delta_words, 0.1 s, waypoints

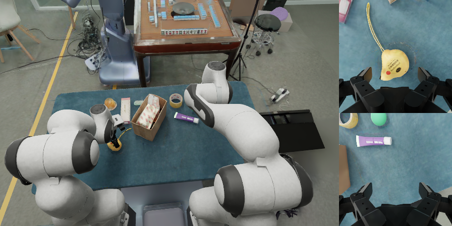R 185 860 575, 0 100 0, 93 0 -36, 85. L -319 1065 510, 0 100 0, 56 0 -83, 85. Camera 1147, 1 83 55, 100 -1 0

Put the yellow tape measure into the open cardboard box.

R left 2 down 1 away 1 tipaway 0 L tipaway 0
